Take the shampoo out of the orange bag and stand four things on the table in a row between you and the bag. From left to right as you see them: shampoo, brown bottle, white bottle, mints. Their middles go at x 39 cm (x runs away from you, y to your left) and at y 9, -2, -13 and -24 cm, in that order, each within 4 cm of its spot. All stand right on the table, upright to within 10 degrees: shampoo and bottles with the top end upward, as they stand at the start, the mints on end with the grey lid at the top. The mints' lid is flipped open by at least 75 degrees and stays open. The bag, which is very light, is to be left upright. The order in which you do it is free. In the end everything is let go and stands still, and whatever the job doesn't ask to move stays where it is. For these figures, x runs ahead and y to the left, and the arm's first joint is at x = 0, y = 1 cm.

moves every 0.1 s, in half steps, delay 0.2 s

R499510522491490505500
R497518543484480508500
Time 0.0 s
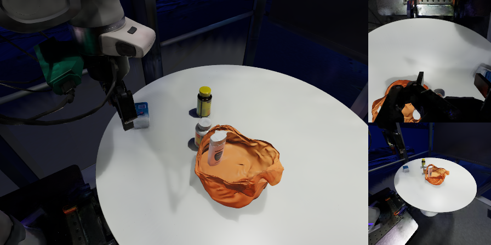C547 R467598344500600499449501586087e366516286

R495536586466460518500
R498548619451446525500
R501558643441434532500
R506566658434430537500
R513568664433428539500
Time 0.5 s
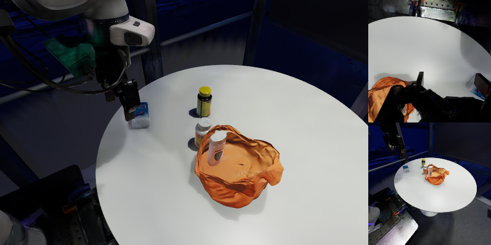C547 R463605358496598480431511571087e379514296

R518568667431428540500
R521570664433430539500
R522572661434432537500
R522574642443442532500
R520572622450452527500
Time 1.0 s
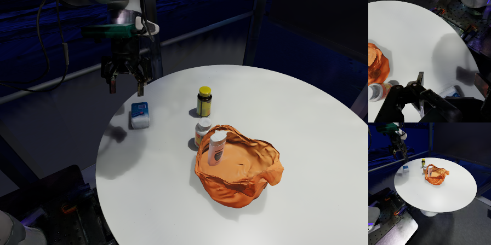C547 R462618386497580440404514525087e408521328

R518570597457462523500
R516566581465468520500
R515554565472476516500
R515544550477482512500
R513520532484488508500
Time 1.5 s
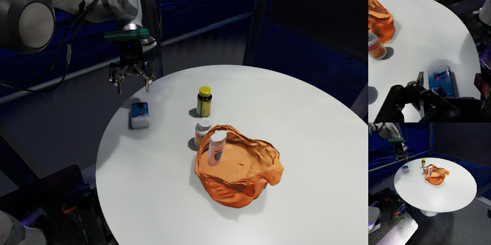C547 R462634404507563422400504494087e421543354

R513502519491494505500
R511488509494498502500
R511480503
R510480499
R509484497
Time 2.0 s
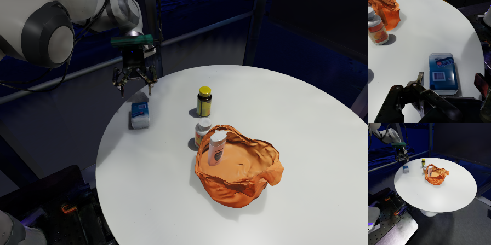C547 R463638408508559420401500490087e422553362

R508490497
R504496499
hold
hold
hold
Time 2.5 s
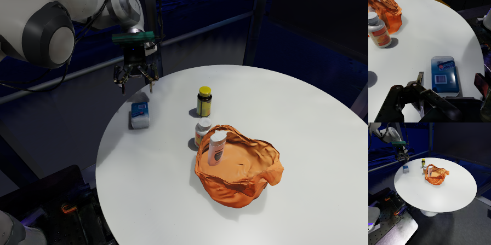C547 R464637408508558419401500489087e422553362

hold
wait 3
R501522489
R501544478500498500500
R503566470
R503584463503496501500
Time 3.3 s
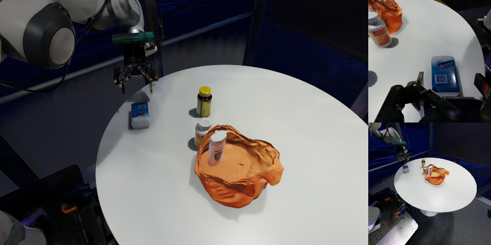C547 R464638407509557418401500489087e422554362

R505584465
R503578465
R502554474
R499532484505500496500
R497518492507500496500
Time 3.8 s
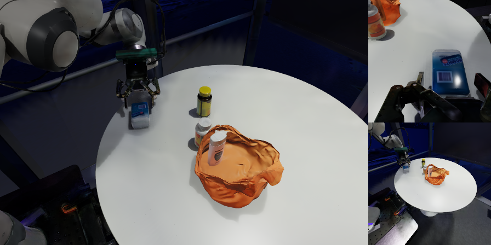C547 R465651402509555417401497487087e424555362

R497512497507500496500
R497510497507500496460
R497510497507500496460
R496508493505500496460
R495502491504500499460
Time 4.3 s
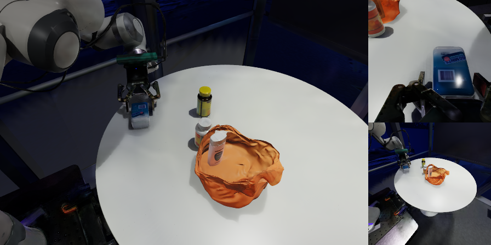C547 R465652402510556418401499487069e424555362

R497498492502500499460
R498496494503500501460
R499496496501502502460
R499498498500502500460
hold
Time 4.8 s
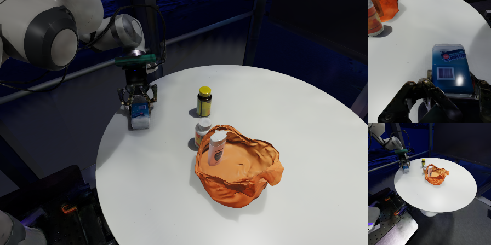C547 R465653401511558419401500487061e424554361

hold
R497500503
R497500503
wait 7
R501476496502504499490
R503454489508508497490
R507412464518518492490
R513378437530528488490
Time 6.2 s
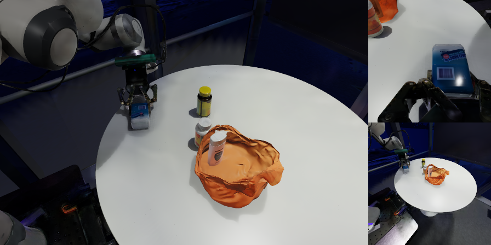C547 R465652401510558419401501488061e424549357

R523382391548544480490
R529398353563554473490
R528430320571564468490
R523454296573568465490
R508478278571568466490
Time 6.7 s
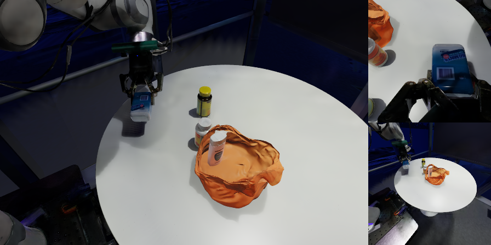C547 R473632391499579439402513517061e418531338

R490500267567568467490
R477520267565568468490
R475528274565568468490
R490526293563566462490
R516510315561564454490
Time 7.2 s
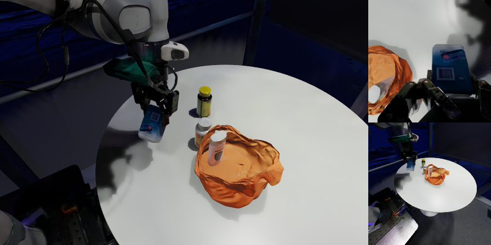C547 R483626352502599485428512569061e392512304

R539504333551562449490
R553504343544560447490
R565514354533558449490
R575524359525556449490
R578528368518552452490
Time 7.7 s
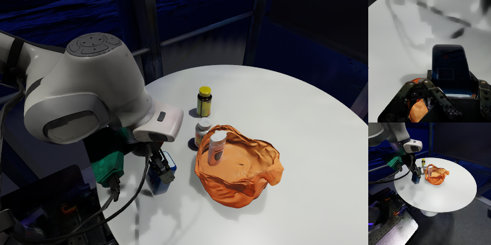C547 R491629323528596508462504592061e376512292

R580534374513548456490
R570538399508538468490
R558542422504528475490
R544548454501516485490
R532550475499508492490
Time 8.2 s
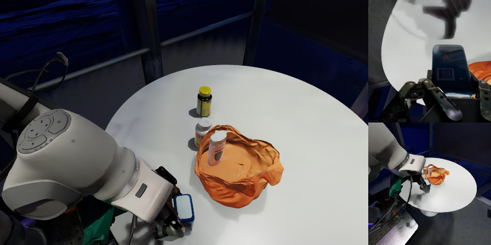C547 R504635300555584504494499600061e385512295

R522548491
R518540498
R519532500
R521526499
R520518497
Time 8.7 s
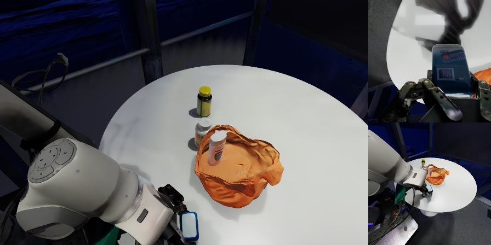C547 R505643298557582503497499600061e398511296

R514518497
R509518497
R508518497
R508518497
R508518497
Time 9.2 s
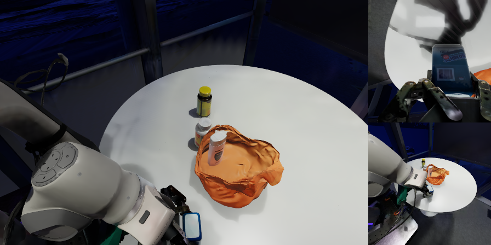C547 R506643298558581503497499600061e401512297

R506518498
R503518497
R501518497
R497518499
R495518497
R493518498
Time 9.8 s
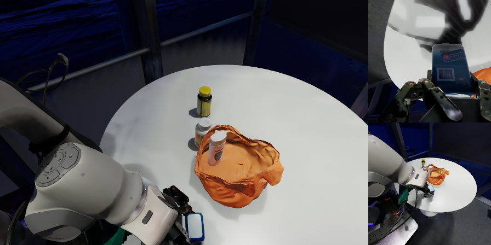C547 R508643298559581502497499600061e403512297

R493518498
R496510499499498503526
R500502500499498503526
R500502500499498503526
R503496501498498501519
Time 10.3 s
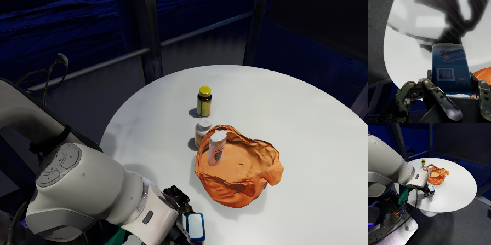C547 R508644298558581502497499600073e403512297

R507480502499498509510
R507470502499498515500
R508454499499498534500
R507436502499498547500
R506418506498498558500
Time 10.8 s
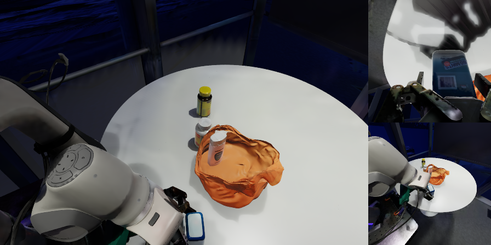C547 R508646297550587502497500600087e403512297

R503410509499498561500
R501416510500498557500
R501428508501498552500
R501446508501498542500
R504462507503496533500
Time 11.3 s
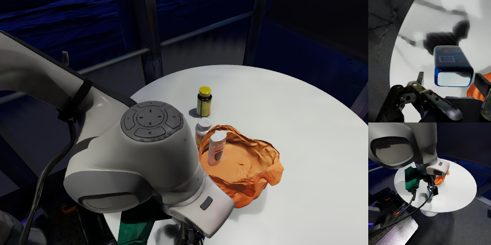C547 R508635297512599499498501600087e399512296

R504476507503496520470
R504484507502496512470
R501484508503496508473
R496482508504496505483
R496480508503496503493
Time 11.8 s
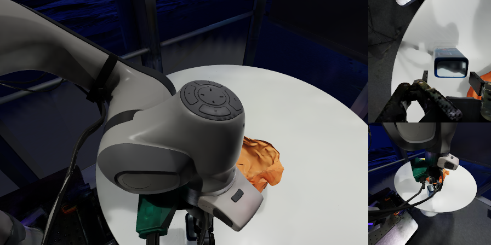C547 R509634297501600498498502600064e402512297

R496478508505496503500
R498480507
R497482505
R497486503
R494490502
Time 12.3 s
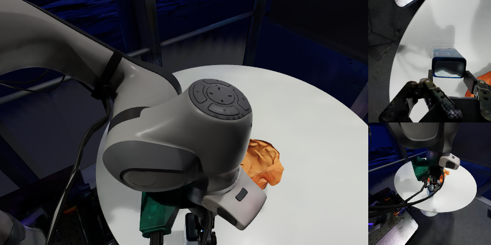C547 R509632298499600500496500600058e403512297

R494494502
R496496499
R496500499
R496502499
R496504499
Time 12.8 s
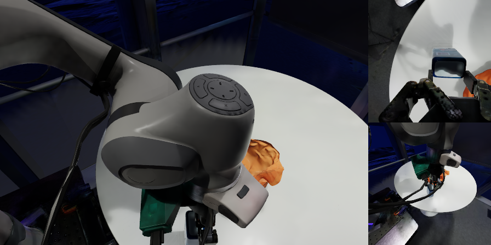C547 R509631298500600501496499600058e402512297

R496504499
R496504501
hold
hold
hold
hold
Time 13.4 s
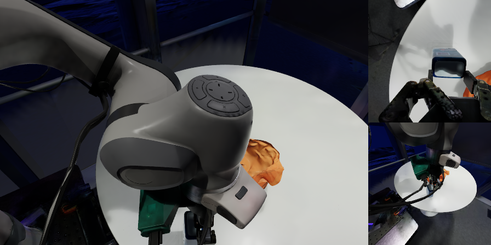C547 R508631298499600501496499600058e402512297

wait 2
R498500501
R492500501
R492504501
R494506500
R498508501
R502510499
R504512501
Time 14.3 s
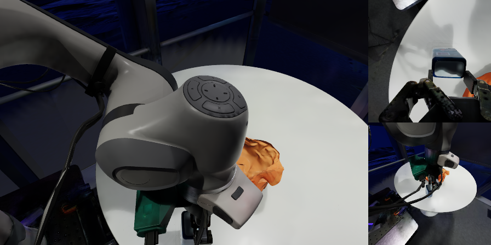C547 R506632298499600501496499600058e401512297

R506512500
R506514500
R508514499
R508516499
R510516499
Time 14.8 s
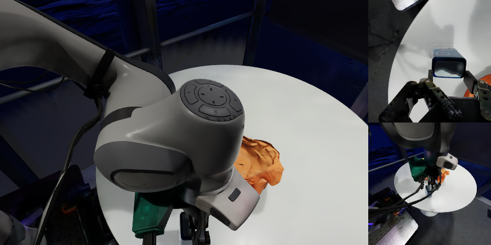C547 R506633298499600501496499600058e401512296

R510518499
R510518499
R513520500
R513522500
R500500500
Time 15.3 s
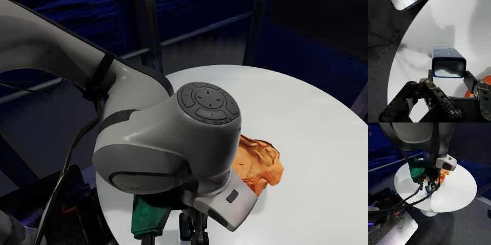C547 R506634298499600501496499600058e401512296

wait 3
R500500500500500500486
R502500499500500500486
R502500499500500500486
hold
hold
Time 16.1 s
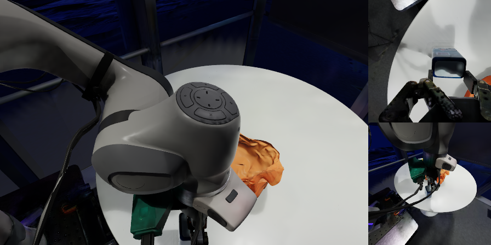C547 R506634298500600501496499600058e401512296

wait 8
R502500499500500500514
R502498499500500500510
R502498499500500500510
R502496499
R502496499
R502496499
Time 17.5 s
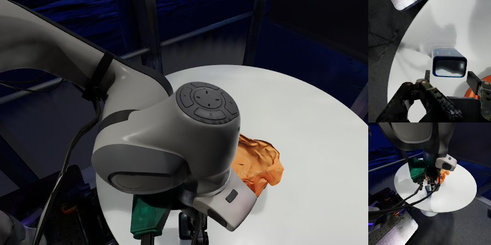C547 R506633299500600501496499600067e400512296

R496488499500502500500
R491480499498504501500
R487474500
R483472499498506501500
R482480497497506503500
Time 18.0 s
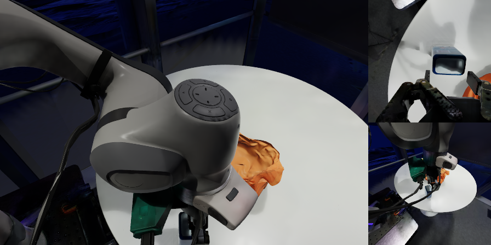C547 R506631299501600502497498600067e399512296

R482488497497504503500
R482498497496504506489
R484502497496502506489
R484504497496502506492
R484504497496502506500
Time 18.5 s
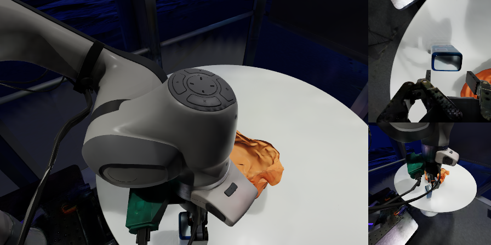C547 R506629299502600502498498600056e397511296

R488502496
R492500494
R496500495
R499498496
hold
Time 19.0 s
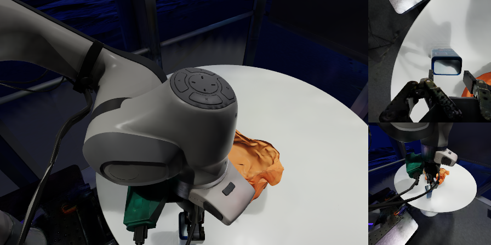C547 R504629299500600500499500600056e397511296

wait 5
R498502501
R497502503
R497504503
R497508503
R499510503
R498512501
R501514502
R501516502
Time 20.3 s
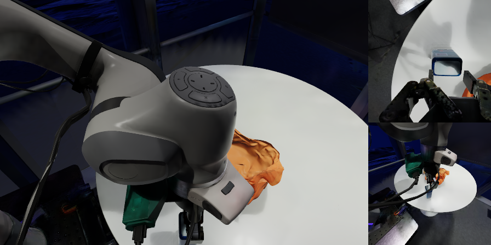C547 R504629299499600500499500600056e397511296

R503518501
R504518501
R507520502
R509520501
R511522501
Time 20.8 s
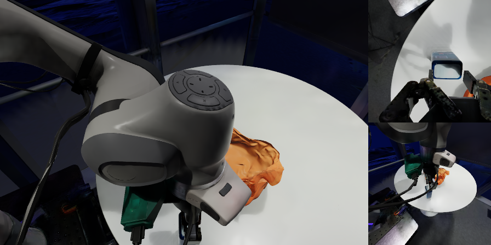C547 R502630299498600500499500600056e397511296

R500500500500500500500
R500500500
hold
hold
R500500500500500500487
R500500500500500500487
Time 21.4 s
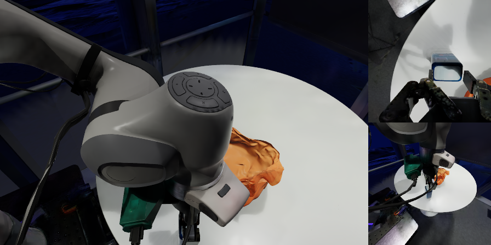C547 R502631299498600500499500600055e397511296

R500500500500500500490
hold
hold
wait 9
R500498500500500500524
R500498500500500500524
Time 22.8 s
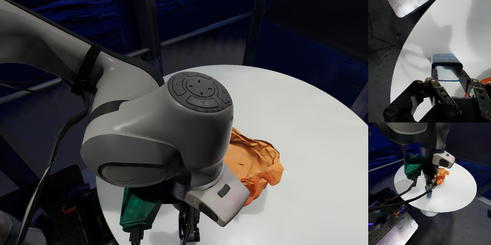C547 R502631299498600500499500600043e397511296

R500496500500500500521
R500496500500500500511
hold
R500496500
R504494499499502498500
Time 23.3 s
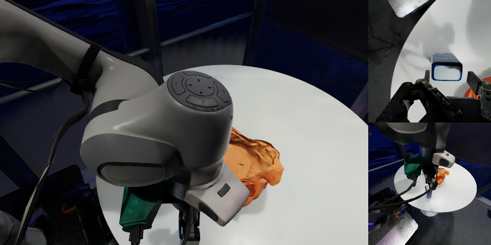C547 R502630299498600500499500600067e396511296

R507490496501502496500
R507492496
R507494496
R505498496501502497490
R505500496501502497490
R505502496499502498493
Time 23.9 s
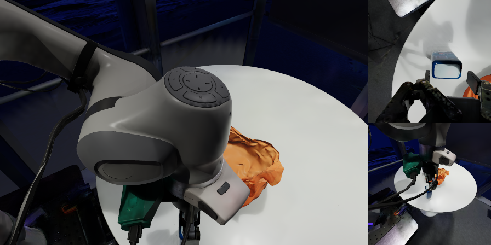C547 R502629299499600500499500600064e395511295

R503502497
R504502499
R504502499
R504502499
R504502499
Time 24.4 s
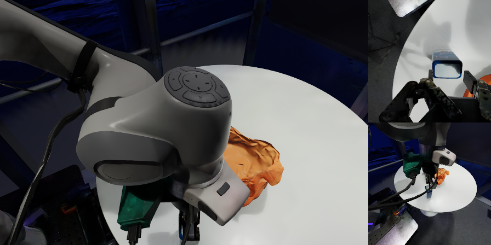C547 R503629298500600500500500600057e395511295

R504502499
R504502501
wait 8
R506500504
R509500508
R509504508
R509506508
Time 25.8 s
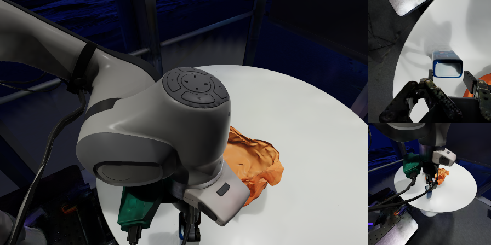C547 R503629298501600500500500600057e395511295

R507510508
R506512506
R506512506
R504512507
R504514507
R503514508
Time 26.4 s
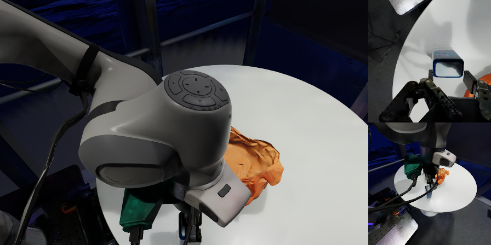C547 R504630298501600500500500600057e396511296

R503514508
R503514508
R503512508
R503512508
R503514508
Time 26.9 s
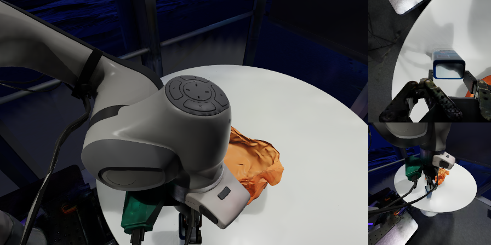C547 R504632298500600499500501600057e397511296

R503514508
R500500500
R500500500
hold
hold
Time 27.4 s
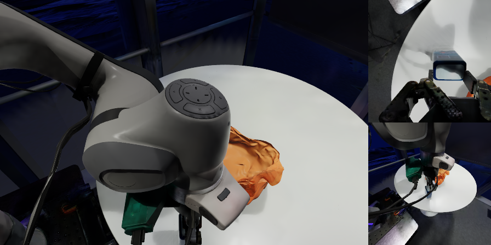C547 R504633298501600499500501600057e398511296

R500500500500500500486
R500500500500500500486
R500502500500500500489
R497504499
R497504499
R497504499
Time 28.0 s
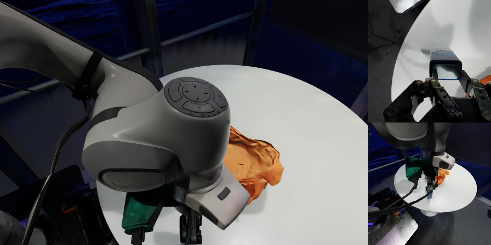C547 R504632298501600499500501600043e398511296

R497504499
R497504499
R497504499
R497504499
R497504499
R497504499
R497504499
R498504501
R498504501
R498504501
R498504501
R498504501
R498504501
R498504501501500502524
R498502501501500502524
R498500501500500500521
R501496502500500500511
R505490503
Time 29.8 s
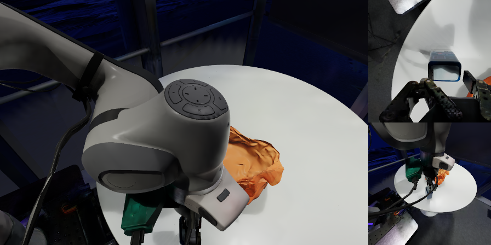C547 R503633298500600499500501600065e398511296

R509484503
R510472499501498497500
R508460493502498499500
R508460493
R505462496
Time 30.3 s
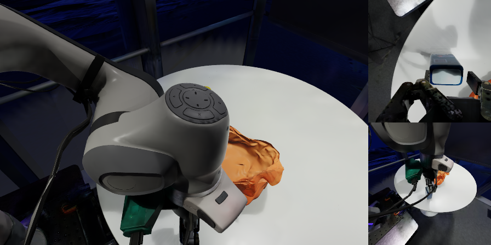C547 R503634298500600499501501600067e398512296

R502468499503496501490
R498470501501496502490
R498472501501496502493
R498472501
R500476500
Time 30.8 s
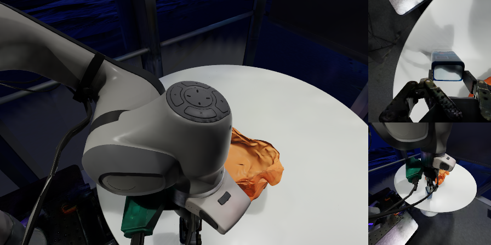C547 R503633297500600499501501600057e398511296

R500482500
R500492500
hold
R500504500
R500506500
